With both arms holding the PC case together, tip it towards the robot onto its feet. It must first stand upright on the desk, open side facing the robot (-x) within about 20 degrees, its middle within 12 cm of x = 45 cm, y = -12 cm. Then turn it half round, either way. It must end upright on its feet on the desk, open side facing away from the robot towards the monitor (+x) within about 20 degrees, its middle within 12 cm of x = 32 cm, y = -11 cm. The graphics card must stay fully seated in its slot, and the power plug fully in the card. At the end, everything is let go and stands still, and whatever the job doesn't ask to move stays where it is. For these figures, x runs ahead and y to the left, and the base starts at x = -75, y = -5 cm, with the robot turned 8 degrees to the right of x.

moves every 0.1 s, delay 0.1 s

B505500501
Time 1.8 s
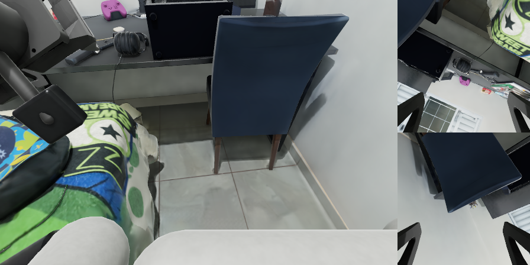C545 R580525317499560580413461529089e619558230 L456531318501565576415541467089e416559230

B510500501
B515499502
B518499502
B519499502
B519499502
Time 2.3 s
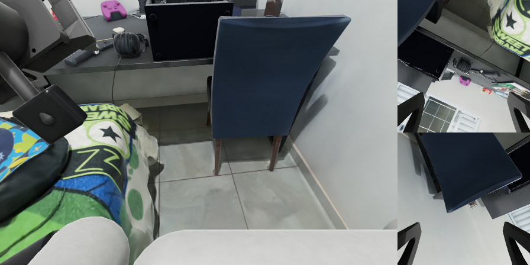C545 R578532315499560580412461528089e618564228 L454537316501565576415541466089e415565227

B519499502
B519499502
B519498502
B519498502
B519498502
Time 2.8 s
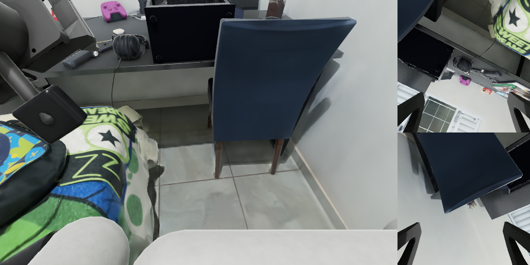C545 R584529318499560580413461529089e623562231 L460535319501565576415541467089e420563231

B519498502
B519498502
B519498502
B519498502
B519499502
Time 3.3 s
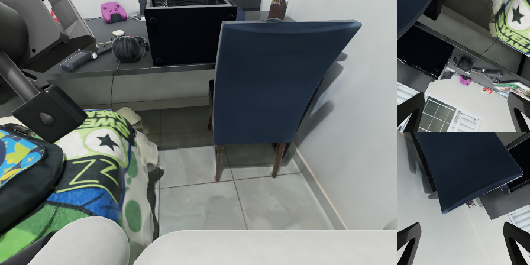C545 R576527323499560580412461528089e615560236 L452533324501565576415541467089e412561235

B519499502
B519499503
B519499502
B519498502
B519498502
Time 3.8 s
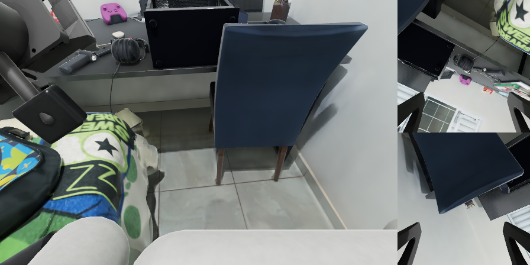C545 R579530317499560580412461528089e618563230 L455535318501565576415541467089e415563230

B519498502
B519498502
B519499502
B519499503
B519499503
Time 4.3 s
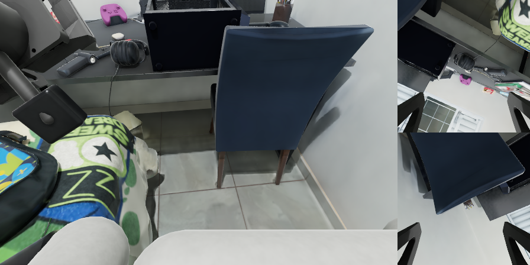C546 R576528317499560580412461528089e616560230 L452533317501565576415541466089e413561228

B519499502
B519498502
B519498502
B520498502
B520498502
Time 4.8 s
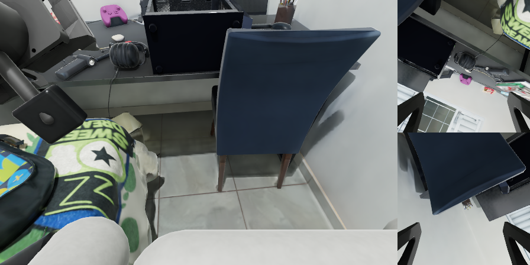C545 R579529317499560580412461528089e618562230 L455535319501565576415541467089e415563230

B520499502
B519499502
B519499502
B519499503
B519499502
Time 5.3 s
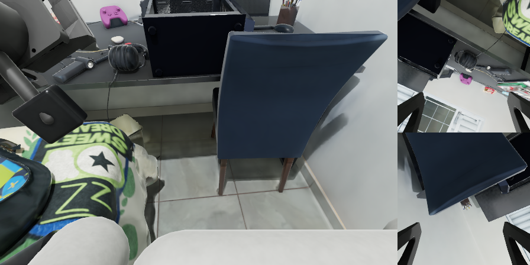C545 R580526317499560580412461528089e620558230 L456531317501565576415541466089e417559228

B519499502
B519499502
B519499502
B519499503
B519499502
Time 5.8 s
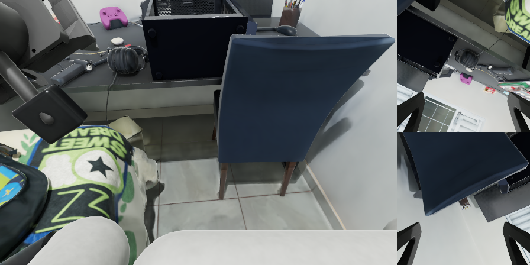C546 R577529315499560580412461528089e617562228 L453535317501565576415541467089e414563228

B519499502
B519499502
B519499502
B519499502
B519499502
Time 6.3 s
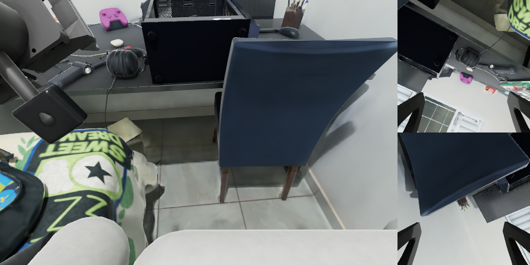C546 R578528318499560580412461528089e618561231 L454534318501565576415541466089e415562229

B519499502
B519499502
B519499503
B519499503
B519499502
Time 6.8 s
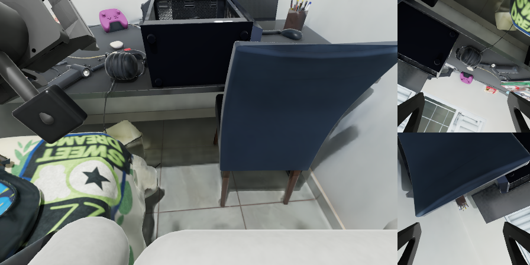C546 R578529319499560580412461528089e618562232 L454535320501565576415541466089e415563231

B519499502
B519499502
B519499502
B519499502
B519499502
